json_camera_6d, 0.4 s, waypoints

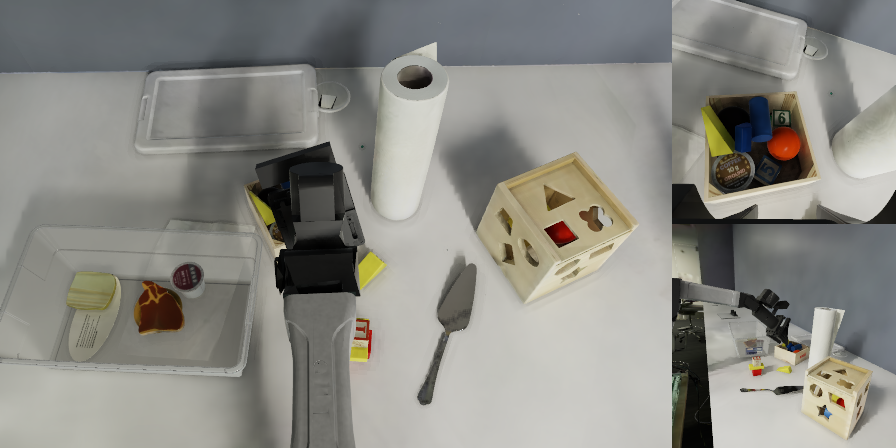R -16 10 772, -6 -34 94, 96 -29 -4, 51. Camera 780, -1 -51 -86
{"arm": {"position": [-0.016, 0.010, 0.772], "rotation": [-0.290, -0.894, -0.343, 0.955, -0.294, -0.041], "gripper": 0.051}}

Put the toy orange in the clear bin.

{"arm": {"position": [-0.031, -0.034, 0.833], "rotation": [-0.374, -0.883, -0.283, 0.923, -0.385, -0.018], "gripper": 0.051}}
